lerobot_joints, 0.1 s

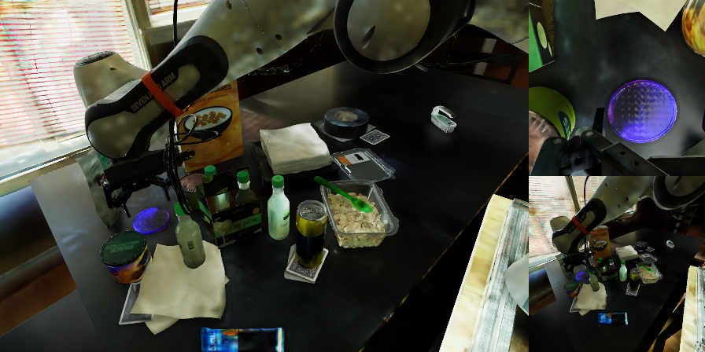R joints 15 65 6 -60 -8 125 41, 738 237 73, 1 -2 -100, 31 95 -1, 88. Camera 178 490 560, 51 -62 -60, -79 -61 -4
{"j1.pos": 14.6, "j2.pos": 65.3, "j3.pos": 5.8, "j4.pos": -59.7, "j5.pos": -8.2, "j6.pos": 125.2, "j7.pos": 40.5, "grip.pos": 100}

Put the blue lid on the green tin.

{"j1.pos": 14.3, "j2.pos": 70.3, "j3.pos": 6.2, "j4.pos": -53.9, "j5.pos": -7.5, "j6.pos": 123.9, "j7.pos": 40.5, "grip.pos": 100}
